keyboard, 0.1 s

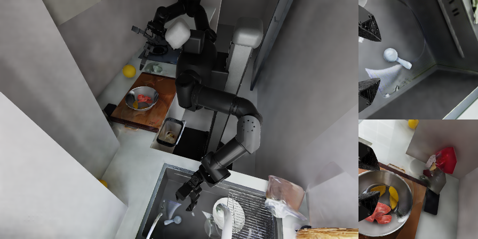R -247 651 939, -43 77 -46, -16 44 88, 35. L 16 1011 211, -36 87 -34, -69 0 73, 62. Camera 1182, 0 78 62, 100 0 0

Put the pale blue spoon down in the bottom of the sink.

esc
